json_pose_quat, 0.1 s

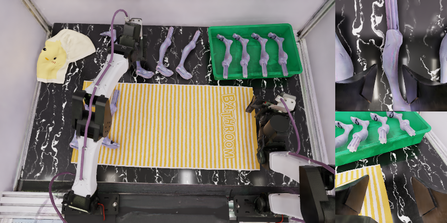R 377 -336 87, 94 -27 -20, -28 -96 -3, 86. L 605 174 29, 65 -2 -76, -3 -100 0, 51. Camera 63 40 911, 31 0 -95, 1 -100 1
{"right": {"position": [0.377, -0.336, 0.087], "rotation": [0.078, 0.767, -0.117, 0.626], "gripper": 0.086}, "left": {"position": [0.605, 0.174, 0.029], "rotation": [0.007, 0.937, -0.016, 0.349], "gripper": 0.051}}

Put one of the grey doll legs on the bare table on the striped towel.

{"left": {"position": [0.619, 0.172, 0.023], "rotation": [0.016, 0.929, -0.017, 0.369], "gripper": 0.052}}
